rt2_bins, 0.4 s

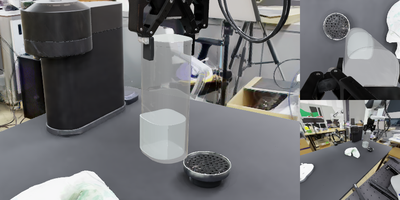R 456 -178 241, -1 3 -100, 33 94 3, 74. Camera 111 330 381, 57 -75 -34, -80 -60 0

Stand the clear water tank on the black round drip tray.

0 109 112 126 128 128 128 151
